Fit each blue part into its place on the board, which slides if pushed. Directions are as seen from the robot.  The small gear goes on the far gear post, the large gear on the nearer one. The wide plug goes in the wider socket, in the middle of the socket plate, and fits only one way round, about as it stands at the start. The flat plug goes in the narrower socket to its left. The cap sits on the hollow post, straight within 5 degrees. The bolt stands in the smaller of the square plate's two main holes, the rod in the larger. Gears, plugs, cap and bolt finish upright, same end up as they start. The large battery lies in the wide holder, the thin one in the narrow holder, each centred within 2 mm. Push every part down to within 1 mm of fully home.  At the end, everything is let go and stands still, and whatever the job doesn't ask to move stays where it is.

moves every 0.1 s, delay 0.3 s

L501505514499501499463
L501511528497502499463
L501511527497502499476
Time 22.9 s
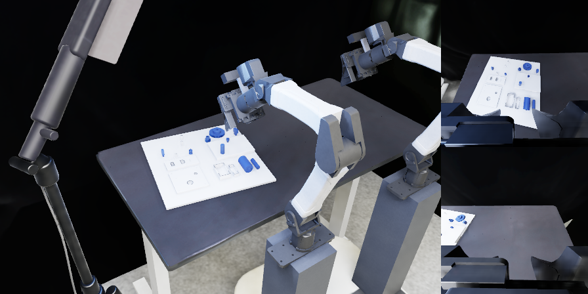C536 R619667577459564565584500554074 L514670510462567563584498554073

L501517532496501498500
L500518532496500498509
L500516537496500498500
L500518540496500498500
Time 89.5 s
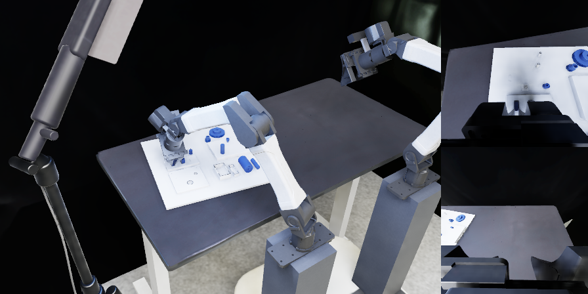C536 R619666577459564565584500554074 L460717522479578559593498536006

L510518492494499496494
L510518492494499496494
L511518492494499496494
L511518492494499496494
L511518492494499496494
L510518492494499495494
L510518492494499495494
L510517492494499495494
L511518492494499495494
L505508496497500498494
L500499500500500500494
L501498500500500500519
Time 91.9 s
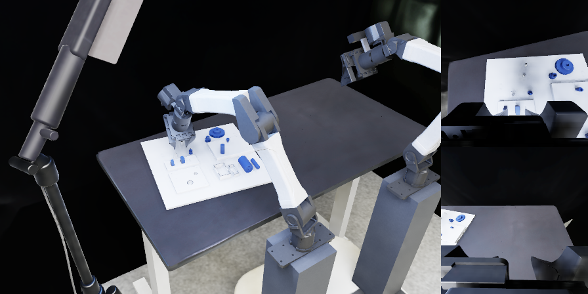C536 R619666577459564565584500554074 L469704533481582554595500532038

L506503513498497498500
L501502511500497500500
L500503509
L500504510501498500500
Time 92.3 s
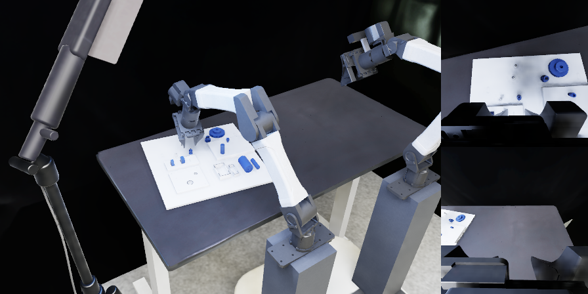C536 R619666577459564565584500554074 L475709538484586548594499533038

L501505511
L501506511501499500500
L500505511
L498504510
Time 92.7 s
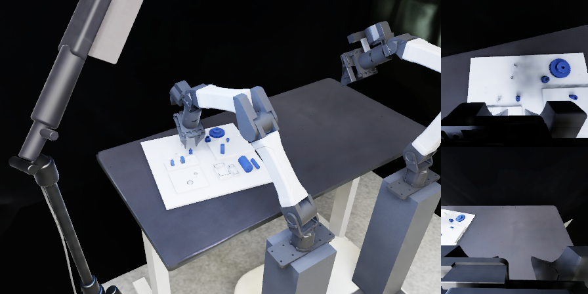C536 R619666577459564565584500554074 L475711538483588545594500535038

L497502509503499501500
L497501509504499501500
L497500509504499501500
L497500509503499500500
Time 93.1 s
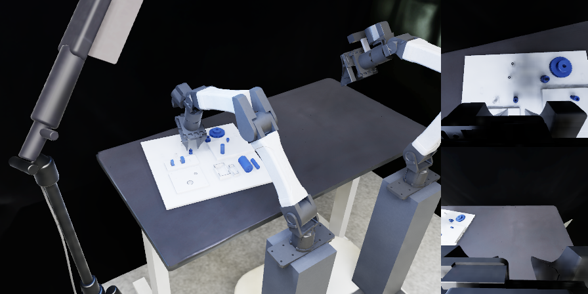C536 R619666577459564565584500554074 L476713539484588544594500535038

L497498509504499501500
L496497509504499501500
L496495509504500501500
L497496507
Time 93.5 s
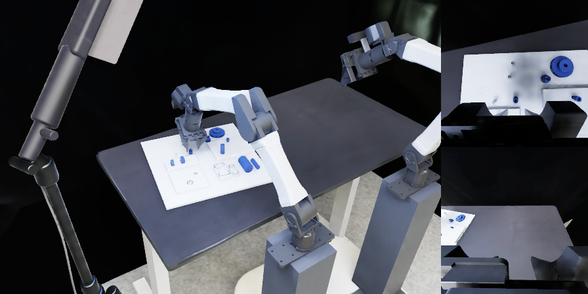C536 R619666577459564565584500554074 L476714539484589544594499535038

L498497505
L499497504
L499496503
L500497502
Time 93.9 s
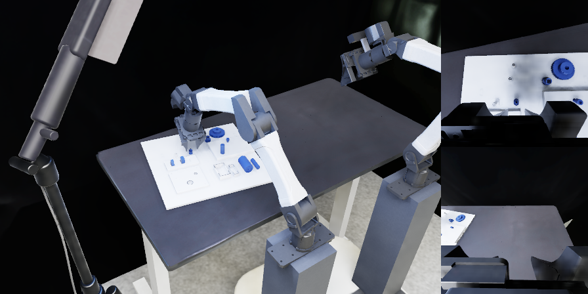C536 R619666577459564565584500554074 L475714540483588545593500536038

L501498501
hold
L502501500
hold
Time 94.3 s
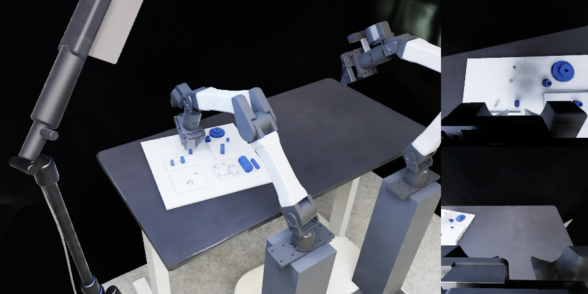C536 R619666577459564565584500554074 L475713541482587546593500536038

hold
L500503501
L499506503
L498509504
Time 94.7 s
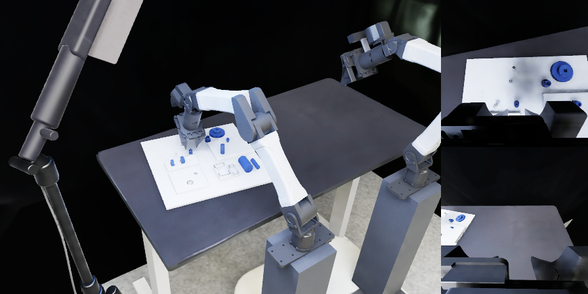C536 R619666577459564565584500554074 L475713541483587547593499536038

L498510504
L498509504
L498508505
L497507505
L497506505
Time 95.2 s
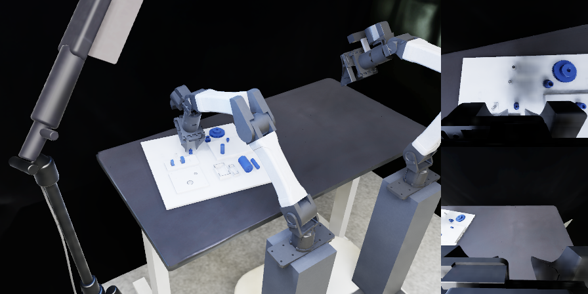C536 R619666577459564565584500554074 L475717541484588546593499536038

L498505503
L499504502
L500503501
L500504500
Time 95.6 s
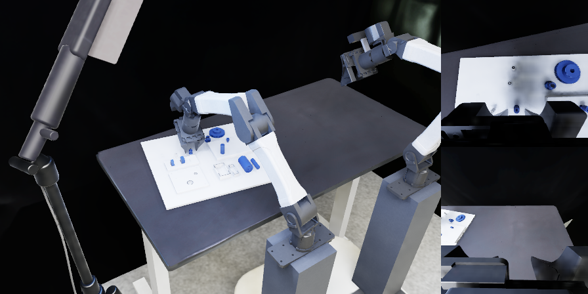C536 R619666577459564565584500554074 L474718542483587546594499535038

L501504500
L501504499
L502504498
L502504498
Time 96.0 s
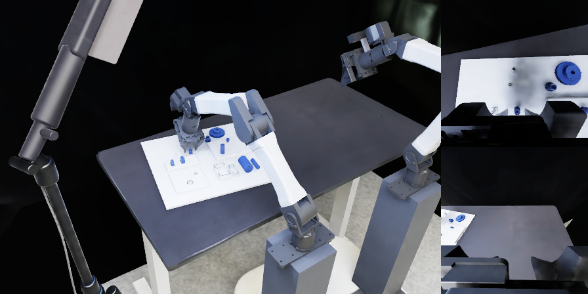C536 R619666577459564565584500554074 L474718543483586547594499535038

L501503498
hold
hold
hold
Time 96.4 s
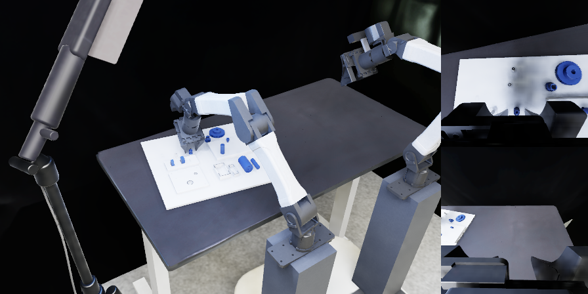C536 R619666577459564565584500554074 L474719543483587547594499535038

L500501499499499500462
L500500499499499500462
L500500499499499500476
L500500499499499500490
L499499499500499501490
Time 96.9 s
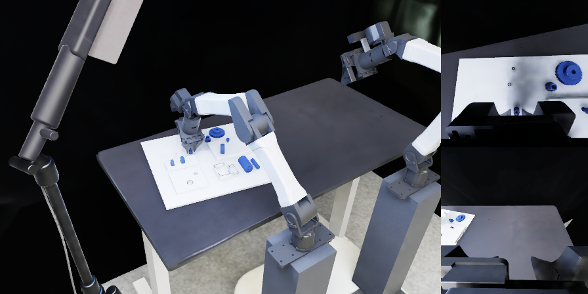C536 R619666577459564565584500554074 L474719543483587547593499536010

L500500499500500501490
L500489499
L500478499
L494466497
L487454495
L475461490
L472478483
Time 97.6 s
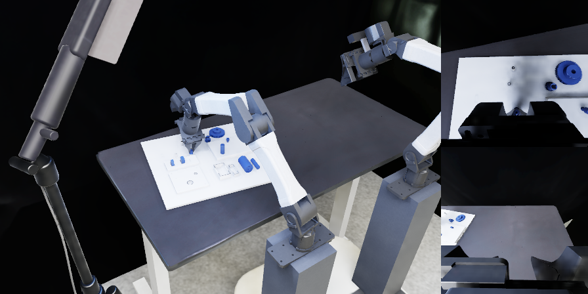C536 R619666577459564565584500554074 L474717543484587546593499536010

L474497476497500497490
L480512476495500496490
L488514482496502496490
L492509489499503497490
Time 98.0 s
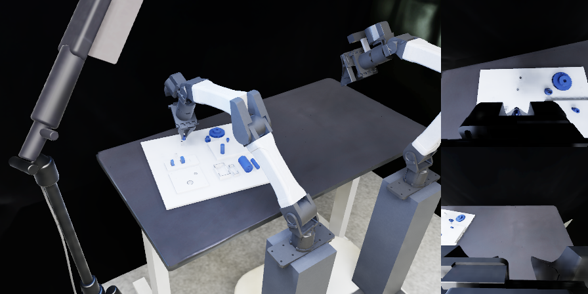C536 R619666577459564565584500554074 L465705542478585549593502538010

L493502495501503499490
L494499499503503500490
L496499501503503501490
L496502501503502501490
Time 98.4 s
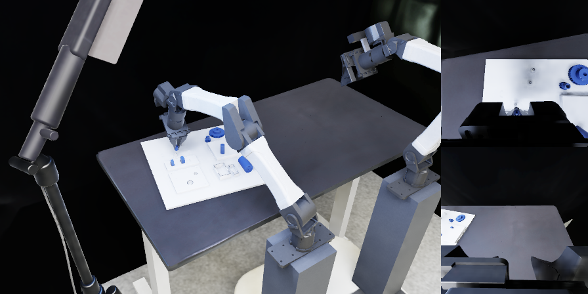C536 R619666577459564565584500554074 L462711537482588544592500538010

L495504500502502501490
L495503500503502501490
L494499501503502502490
L495498501503502501490
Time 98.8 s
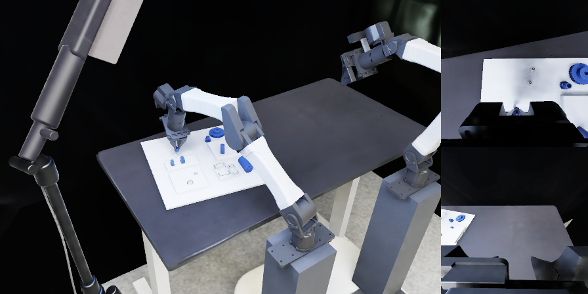C536 R619666577459564565584500554074 L462713537483588543593499538010

L495495501503502501490
L495495501503502501490
L495494501503501501490
L495494501503501501490
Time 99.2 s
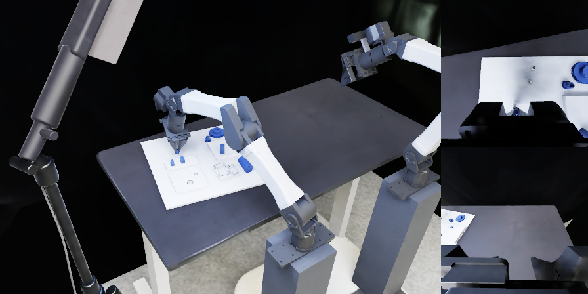C536 R619666577459564565584500554074 L462714537483588544593500537010

L495495501503501501490
L495495501
L497495501
L499496501
L500496501
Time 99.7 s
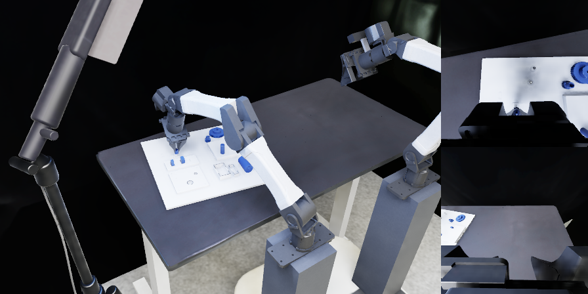C536 R619666577459564565584500554074 L461714537483587545593499537010

L500497501
L500497501
L500497501
L500497500
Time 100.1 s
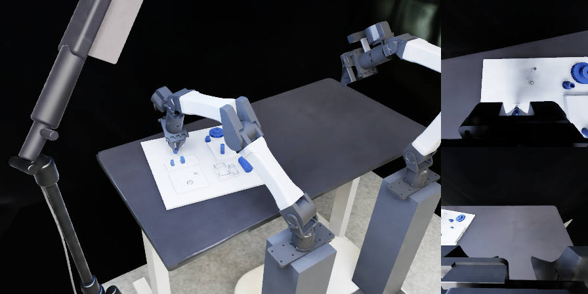C536 R619666577459564565584500554074 L461714537483587546593499536010

L500497500
L500497500
L500497500
L500497500
L500497500
L500497500
L500498500
L500498500
L500498500
L500498500
L501499501
L502500502
L501502501
L501504500
L501505499
L501505499
L501504499
L501502499
